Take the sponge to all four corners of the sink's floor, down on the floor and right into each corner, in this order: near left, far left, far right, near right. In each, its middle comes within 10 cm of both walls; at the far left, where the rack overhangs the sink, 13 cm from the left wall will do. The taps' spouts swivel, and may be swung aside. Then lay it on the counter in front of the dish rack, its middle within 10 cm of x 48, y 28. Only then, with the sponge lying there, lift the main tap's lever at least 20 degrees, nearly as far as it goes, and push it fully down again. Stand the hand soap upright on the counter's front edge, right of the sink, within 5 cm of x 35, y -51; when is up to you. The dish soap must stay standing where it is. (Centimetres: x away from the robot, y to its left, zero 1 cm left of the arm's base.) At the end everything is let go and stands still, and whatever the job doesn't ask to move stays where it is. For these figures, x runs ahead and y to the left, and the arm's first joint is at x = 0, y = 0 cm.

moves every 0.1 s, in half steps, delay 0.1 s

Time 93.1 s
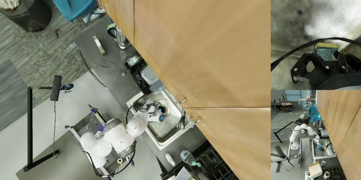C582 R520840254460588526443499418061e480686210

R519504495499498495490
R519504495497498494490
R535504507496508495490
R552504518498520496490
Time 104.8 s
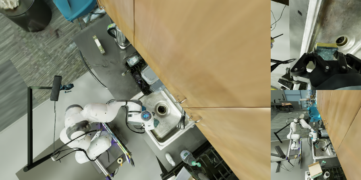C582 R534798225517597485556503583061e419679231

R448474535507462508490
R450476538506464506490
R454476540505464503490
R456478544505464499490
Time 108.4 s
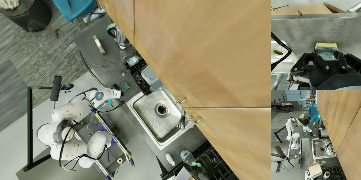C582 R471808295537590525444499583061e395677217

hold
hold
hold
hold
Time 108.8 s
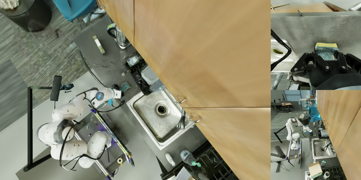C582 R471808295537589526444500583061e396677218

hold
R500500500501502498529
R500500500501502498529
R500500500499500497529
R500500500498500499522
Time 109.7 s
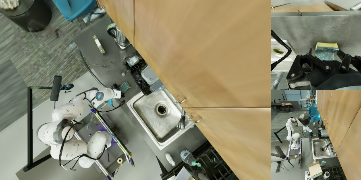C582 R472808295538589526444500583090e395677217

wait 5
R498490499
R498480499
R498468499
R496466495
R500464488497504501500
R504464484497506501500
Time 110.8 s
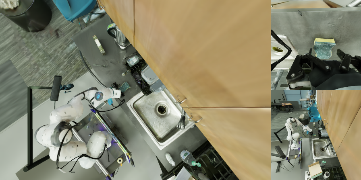C582 R471803297538588528444498583090e393676214

R518458476503512499500
R529454473506520497500
R551444463516532496500
R566434457525544496500
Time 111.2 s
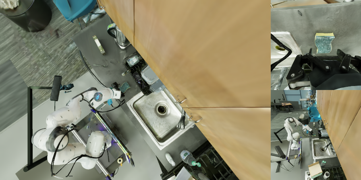C582 R476794295541586530453492588090e389675208

R583418451535554495493
R596406449542560492493
R604396447545564489492
R610392445548568488500
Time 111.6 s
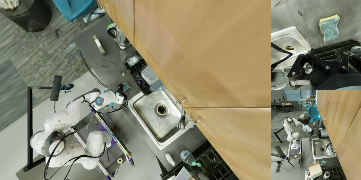C582 R490781288552579533480474594081e385676205

R621388442549568487494
R628386442550568485500
R633390440549564487494
R640396442546560487500
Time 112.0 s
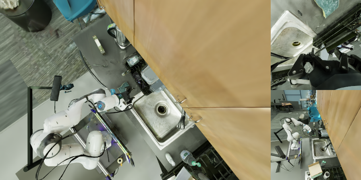C582 R506768281565569531505454589076e383678207

R637404450543554490495
R632412458540548491500
R626418466537542491500
R618426471534538492500
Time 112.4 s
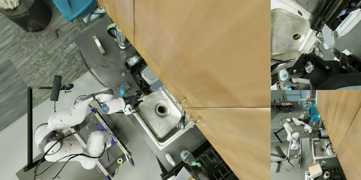C582 R525756272576560525524438575071e386679213

R609434475532534493500e559492546
R604440479531530495500
R600448483528528495495
R595454488526526494495e564494541
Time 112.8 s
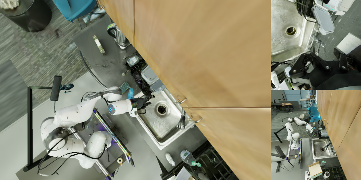C582 R540747266582554519533428561070e393679220

R592458488525524496494
R589460489524524495500
R586464491523522497500
R585468493521520496500e556512544
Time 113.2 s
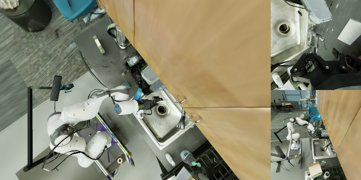C582 R554741261585550514539421547064e402680226

R584474495518518497500e555516545
R583480497515518497500
R581490500513514498500
R579500504512512500500e557524545
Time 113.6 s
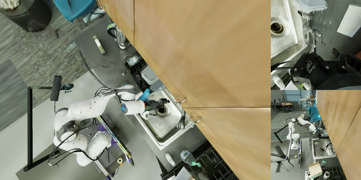C582 R564738259587548510541417538064e409681230

R573514510508508502500
R568522514504506505500
R566530517501502505500
R565534519501502505500e566518529
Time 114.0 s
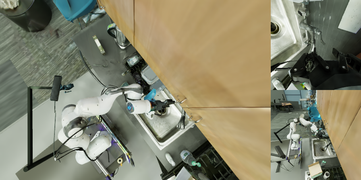C582 R573741258587549508543417535064e417683235

R567538520500500507500
R571538518500500507500
R575536518499500506500
R579538520499500506500
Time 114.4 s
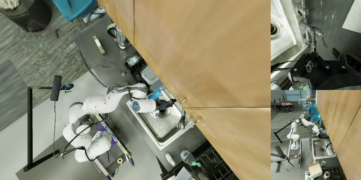C582 R582746259586551507546418534064e426685238

R574528524
R569516528
R563492534500498500500
R559474541500496496500e537530519
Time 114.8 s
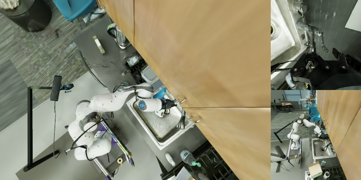C582 R592747261586551506546418534064e433689242

R556462546501496494500
R558456547501494494500
R552462542501496494500
R549464540501496494500
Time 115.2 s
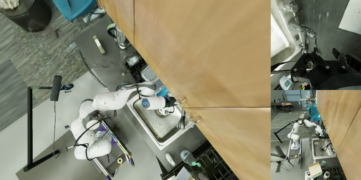C582 R597741266588547508542416533064e436692243

R538478531
R527488525
R521496519
R518500517
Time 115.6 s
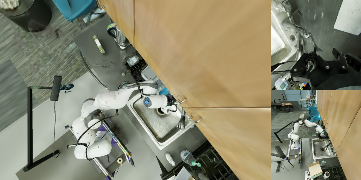C582 R599739267589545509540415533064e438693244

R516500516
R516500516
R514502512
R510506510
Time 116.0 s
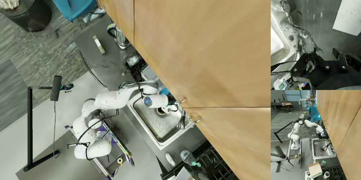C582 R601738269589545509540415534064e439694244

R505508507
R501508503
R499504502
hold
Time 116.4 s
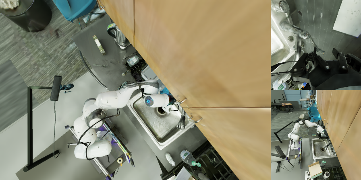C582 R602739269588546509541415534064e439695245

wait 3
R486514492500500504500
R475528483499500506500
R460546470498502511500
R446562457497504512500
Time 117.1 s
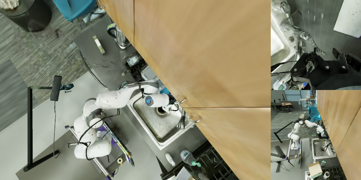C582 R601742268587548508542416534064e439695245

R436566451496504514500
R430564453498502515500
R433552459500502512500
R435552460500502512500
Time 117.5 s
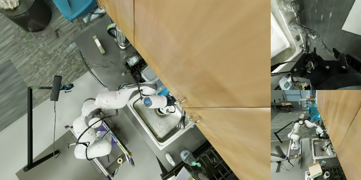C582 R596748264586551506546418535064e437694244

R439550462498502511500
R442550464498500511500
R451540469498500508500e482468478
R458532473499500506500
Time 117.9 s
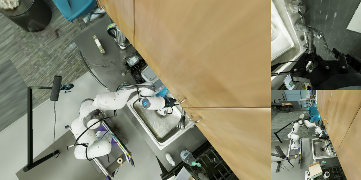C582 R593752262584554506549420534064e436692244

R463522476
R466518478
R468516479
R468514479
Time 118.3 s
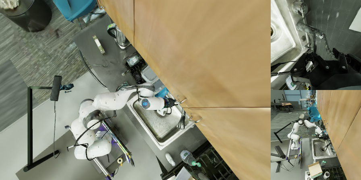C582 R592754261583555505550420534064e435691243

R471512483
R477506487
R486500492
R495500493
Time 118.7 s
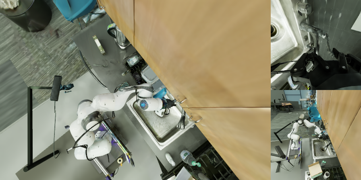C582 R589755261583555506550421535064e434689241

R499502490
R501504491
R502504492
R502504492
